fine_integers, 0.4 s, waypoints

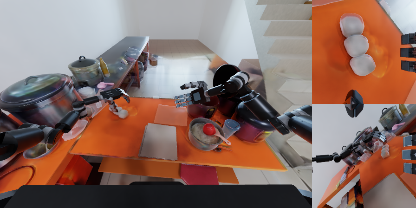R 640 -170 341, -25 96 12, -4 -14 99, 114, tips -109 -41 144, -160 -172 131, -134 -193 131, -109 -213 122. L 724 326 139, -6 8 -99, 98 -20 -8, 114, tips -111 43 144, -160 173 129, -136 197 130, -107 213 120. Base. Camera 37 1 773, 75 0 -66, 0 -100 0
64007,-17013,34086,3332,-19655,-22502,11400,-10867,-4140,14406,-16037,-17222,13127,-13394,-19294,13101,-10863,-21313,12234,72395,32645,13881,-23572,-19211,-25,11400,-11100,4266,14376,-16037,17345,12916,-13601,19692,12973,-10744,21283,12035,0,0,0

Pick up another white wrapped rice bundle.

60999,-11872,30456,-418,-15966,-26747,11400,-10850,-4163,14399,-16021,-17205,13138,-13375,-19272,13114,-10842,-21287,12249,72392,32652,13881,-23562,-19239,-38,11400,-11080,4289,14368,-16010,17316,12934,-13576,19663,12991,-10718,21248,12045,1,0,-7
